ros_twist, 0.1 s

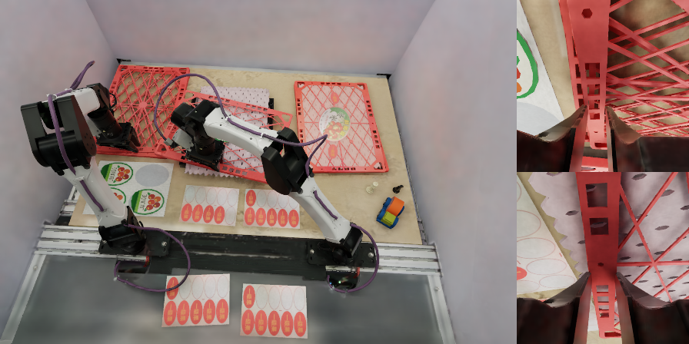R 257 88 58, 3 9 -100, 97 -22 1, 25. L 327 387 26, 0 -1 -100, 100 2 0, 20. Camera -180 -47 867, 46 0 -89, 5 -100 2

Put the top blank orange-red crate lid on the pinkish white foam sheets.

right_twist: {linear: {x: 0.002, y: -0.004, z: 0.032}, angular: {x: 0.00, y: 0.00, z: 0.00}}
right_gripper: {position: 0.008}
left_twist: {linear: {x: 0.008, y: 0.000, z: 0.058}, angular: {x: 0.00, y: 0.00, z: 0.00}}
left_gripper: {position: 0.008}
